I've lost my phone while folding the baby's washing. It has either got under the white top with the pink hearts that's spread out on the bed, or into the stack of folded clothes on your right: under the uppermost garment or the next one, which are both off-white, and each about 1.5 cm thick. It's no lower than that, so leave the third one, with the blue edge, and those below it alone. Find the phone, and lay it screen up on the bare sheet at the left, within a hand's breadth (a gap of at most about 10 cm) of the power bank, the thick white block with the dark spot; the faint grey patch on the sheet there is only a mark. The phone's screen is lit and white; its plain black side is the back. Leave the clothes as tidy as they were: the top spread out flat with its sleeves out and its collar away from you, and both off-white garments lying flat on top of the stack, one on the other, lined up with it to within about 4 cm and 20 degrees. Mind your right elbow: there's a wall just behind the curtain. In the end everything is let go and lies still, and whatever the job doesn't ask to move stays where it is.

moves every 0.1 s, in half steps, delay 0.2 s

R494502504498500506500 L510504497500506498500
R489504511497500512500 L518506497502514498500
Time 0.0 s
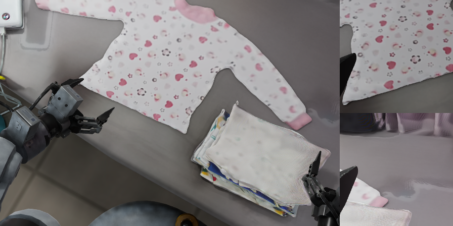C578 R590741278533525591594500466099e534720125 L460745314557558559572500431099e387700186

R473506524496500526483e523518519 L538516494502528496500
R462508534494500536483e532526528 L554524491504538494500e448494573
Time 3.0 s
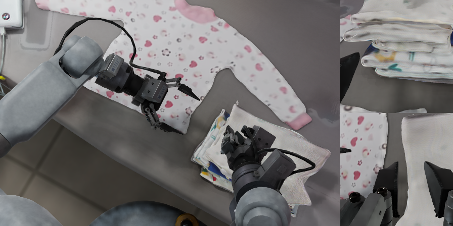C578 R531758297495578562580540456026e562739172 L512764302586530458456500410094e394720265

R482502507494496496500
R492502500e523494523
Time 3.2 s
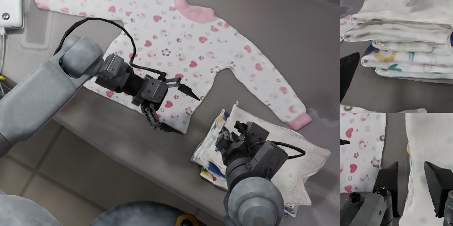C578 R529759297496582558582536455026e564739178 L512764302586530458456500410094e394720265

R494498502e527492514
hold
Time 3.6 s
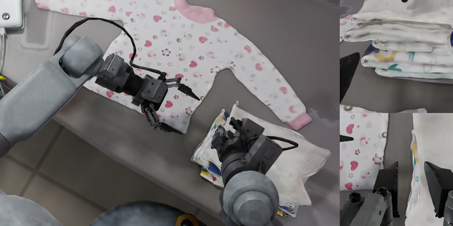C578 R528760297496583556583534456026e567739181 L512764302586530458456500410094e394720265

hold
R500510500
R500520500
R500528498e548484501
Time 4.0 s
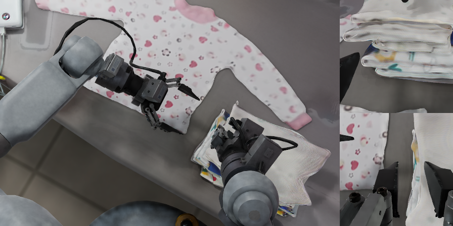C578 R528760297496582557583534456026e567739181 L512764302586530458456500410094e394720265

R500528498e561478508 Le489482515
R504518500500498498474 Le487478519
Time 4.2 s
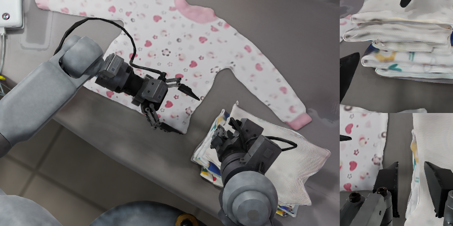C578 R528763297496582556582535455026e571737181 L512764302586530458456500410094e393720266

R498512498500498500474 L498504498
R498504500500498500485e537482516
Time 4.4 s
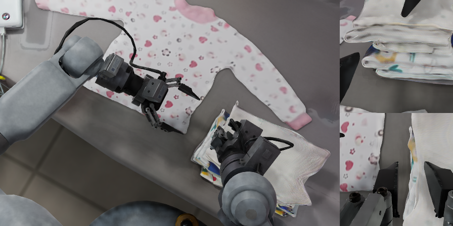C578 R528765297496582556583534456011e575736181 L512764302586530458456500410094e393718267

R500502500500500500494e545478521
R504490502500500500494 Le489482515
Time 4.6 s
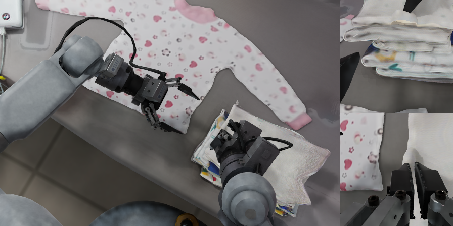C578 R528765297496583556583535455007e579734183 L512764302586530458456500410094e393718267

R502482498500498502494 Le489478517
R510460497504500504494e537480508 L504496496
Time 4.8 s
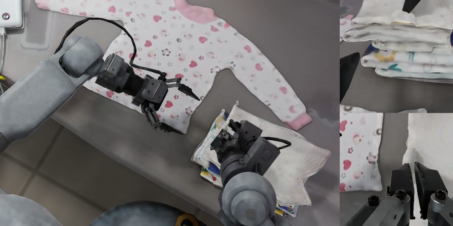C578 R528765297496583556583534455007e581733184 L512765302586530458456500410094e392717268

R518444495504500506494e549472507 L511490489502502502500
R522442493508500506494 L521486481502504504500
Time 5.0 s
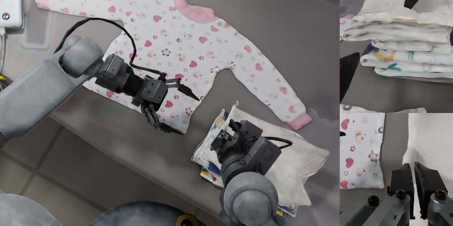C578 R529762296494582556582536455007e584731184 L512764302586530458456500410093e391716269

R524448495510502507494 L527482476502506504500
R519462491508502508494e539474480 L525482476
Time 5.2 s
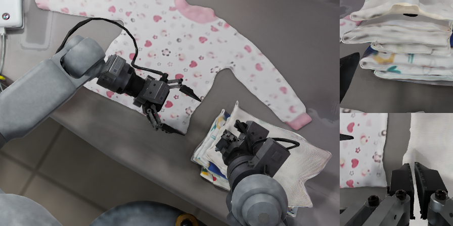C578 R532755295492581559581540457007e588728183 L514763300584532457455500411093e392716269

R516470493506502506494e539472486 L521486479502504500500
R510480495 L513492483
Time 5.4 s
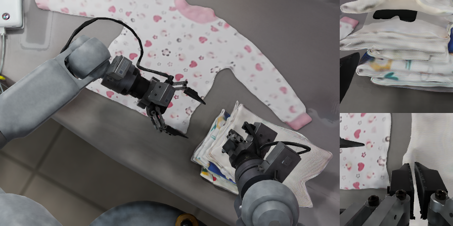C578 R534752294491579561579543457007e592726181 L516762298584533456453500412093e392716270

R504486498 L511492489e497488512
R502490502 L508496496e495488512
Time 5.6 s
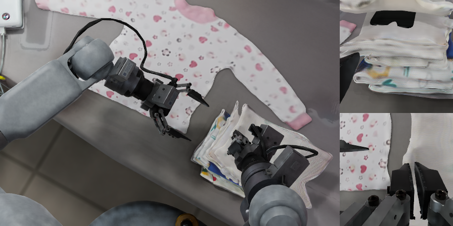C578 R534751294490579561579543457007e594725180 L517761297583533456453500412093e392716270

R502492502
R500496502e508494498
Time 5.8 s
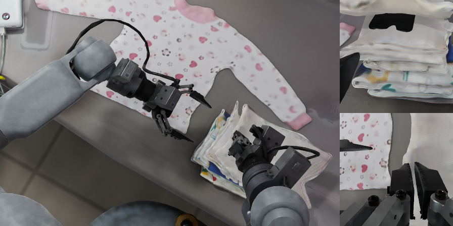C578 R535750294490578561579544457007e594724180 L518761296583533456453501412093e392716270

hold
hold
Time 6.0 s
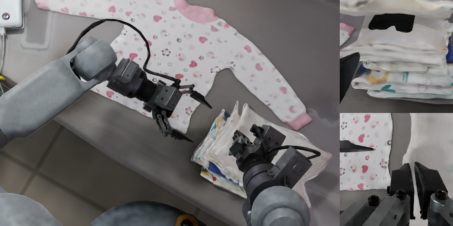C578 R535750294490578561579544457007e595724180 L518761296583533455453501412093e392715271

hold
hold
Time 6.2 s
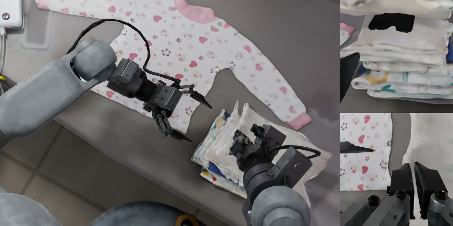C578 R535750294490578561579543457007e595724181 L518761296583533455453501412093e392715271

hold
hold
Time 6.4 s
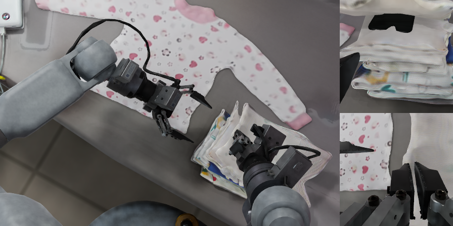C578 R535750294490578561579544457007e595724181 L518761296583533455453501412093e392715271

hold
L510502499500504502500
L520506497500506502500
L548516497500512500500
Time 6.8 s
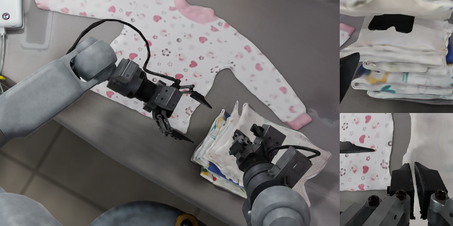C578 R535750294490578562579544457007e595724181 L519761296582534455452500413093e393715272

L566526494500518500500
L580526493500518500500
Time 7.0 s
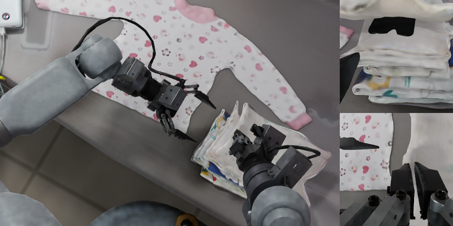C578 R535749294490578562579544457007e595724181 L523762295580534451448501415093e398718274

L580530493498518502500
L567528480498510502500
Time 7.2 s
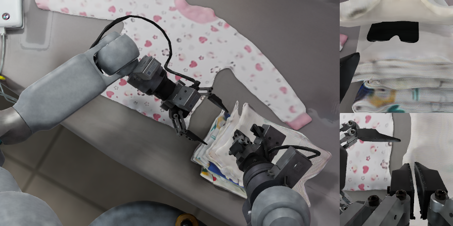C578 R535749294490578562579544457007e595724181 L531764294577534446442501419093e407722278

L553524475e533506514
L534522472e515500509
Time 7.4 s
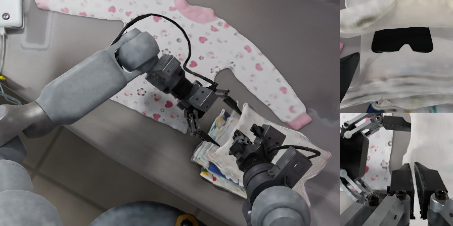C578 R535749294490578562579544457007e595724181 L539766293574534442438501421093e414724281

L531514474
L519508485500500500494
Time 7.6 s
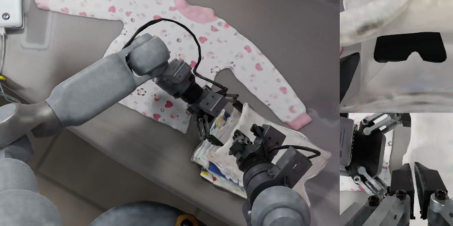C578 R535750294490578562579544457007e595724181 L543768290574534442439500421093e416725281

L510506491500500500494
L504504498500500500485
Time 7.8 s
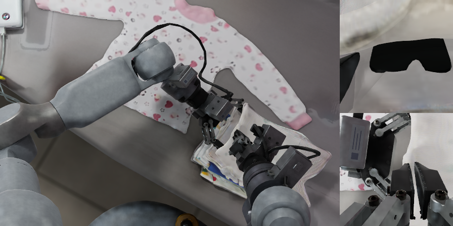C578 R535750294490578562579544457007e595724181 L545769288574534442438501421092e417725282

L504504496500500500488
L502504498500500500469
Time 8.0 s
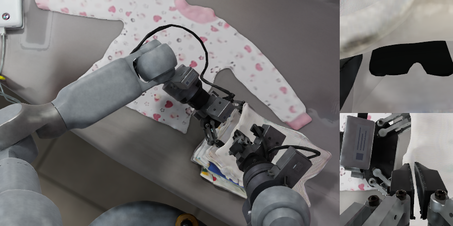C578 R535750294490578562579544457007e595724181 L545769288574534442439501421082e417726282

L500504498498500500475e499492510
L500504496498500500483e499492510
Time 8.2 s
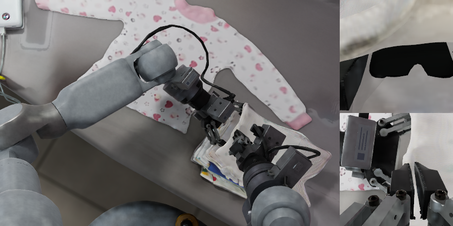C578 R535750294490578562579544457007e595724181 L546769288575533442439501421071e417725282

L498504500500500502484
L498502500500500502484
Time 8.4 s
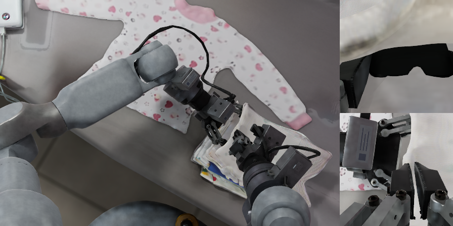C578 R535750294490578562579544457007e595724181 L546769287575533442438501421070e417725282

L498502500500500502484
hold
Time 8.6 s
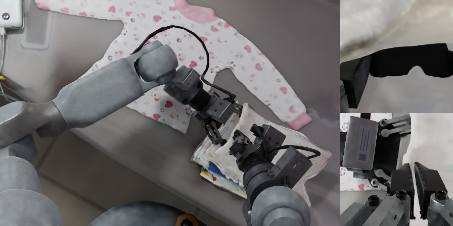C578 R535750294490578562579544457007e595724181 L546769288574533442439501421070e417725283

hold
hold
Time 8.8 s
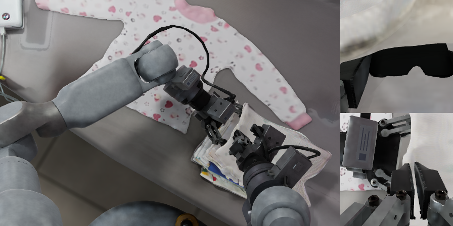C578 R535750294490578562579544457007e595724181 L546769288574534442438501421070e417725283

hold
hold
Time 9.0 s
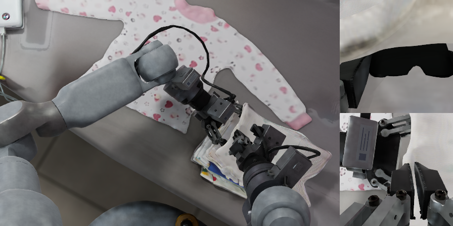C578 R535750294490578562579544457007e595724181 L546769288574534442438501421070e417724283

L494500504
L489498509
L477492517502500504490
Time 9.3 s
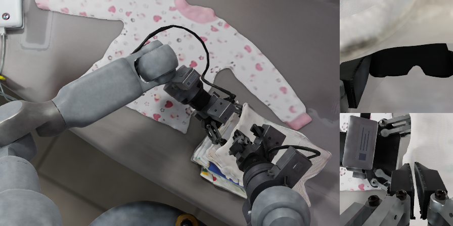C578 R535749294490578562579544457007e595724181 L545769288574534442438500421070e417724283

Re514488499 L468486528504500506490
Re518486501 L454482541504500504490
